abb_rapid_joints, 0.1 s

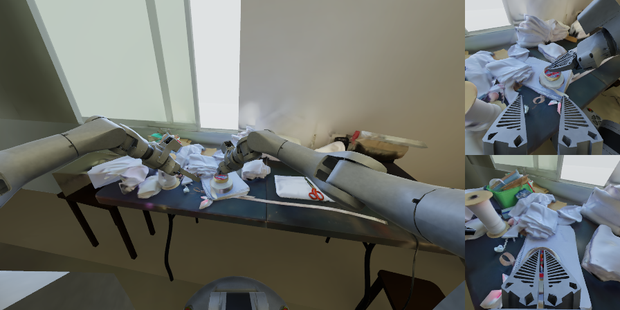R joints -23 -8 -59 -57 62 -48 -13, 512 86 97, 60 36 -71, 51 -86 -1, 7. L joints 30 62 53 -93 -56 51 -26, 422 218 140, 50 -44 -74, -66 -75 0, 97. Base. Camera -238 25 592, 89 0 -46, 0 -100 0
T_ROB_R: MoveAbsJ [-22.7,-8.3,-59.3,-56.7,62.2,-48.3,-12.9], vmax, fine, tool0;
T_ROB_R: g_MoveTo 6.8;
T_ROB_L: MoveAbsJ [29.6,62.2,53.5,-93.3,-56.0,50.5,-25.6], vmax, fine, tool0;
T_ROB_L: g_MoveTo 97.4;
Set_base [0.0,0.0,0.0];

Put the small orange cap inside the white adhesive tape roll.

T_ROB_R: MoveAbsJ [-22.9,-8.1,-59.8,-55.8,61.7,-47.3,-12.3], vmax, fine, tool0;
T_ROB_R: g_MoveTo 4.4;
T_ROB_L: g_MoveTo 98.4;
